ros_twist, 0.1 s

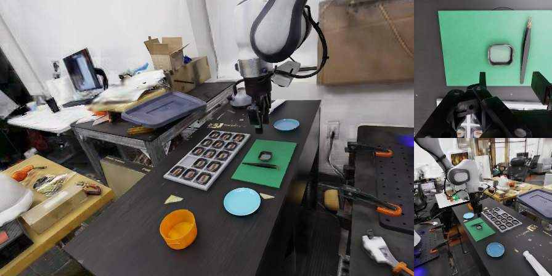R 444 -52 126, 0 -2 -100, 0 100 -2, 58. Camera 225 530 450, 54 -70 -47, -84 -50 -22

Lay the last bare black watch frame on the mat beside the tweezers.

twist: {linear: {x: 0.000, y: 0.000, z: 0.000}, angular: {x: 0.00, y: 0.00, z: 0.00}}
gripper: {position: 0.058}
